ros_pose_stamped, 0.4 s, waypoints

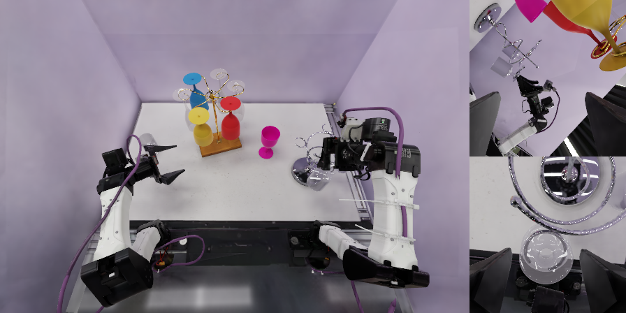R 207 -312 277, 55 11 -83, 5 -99 -9, 74. L 242 224 251, 61 -72 -34, 66 23 71, 91. Camera -110 11 858, 51 0 -86, 0 -100 0
right_pose: {position: {x: 0.2069, y: -0.3120, z: 0.2766}, orientation: {x: -0.956, y: -0.010, z: -0.289, w: 0.052}}
right_gripper: {position: 0.0736}
left_pose: {position: {x: 0.2419, y: 0.2236, z: 0.2507}, orientation: {x: 0.620, y: 0.533, z: -0.002, w: 0.575}}
left_gripper: {position: 0.0908}

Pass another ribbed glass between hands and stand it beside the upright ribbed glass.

right_pose: {position: {x: 0.2069, y: -0.3121, z: 0.2766}, orientation: {x: -0.956, y: -0.010, z: -0.289, w: 0.052}}
right_gripper: {position: 0.0740}
left_pose: {position: {x: 0.2397, y: 0.2224, z: 0.2500}, orientation: {x: 0.617, y: 0.538, z: -0.012, w: 0.574}}
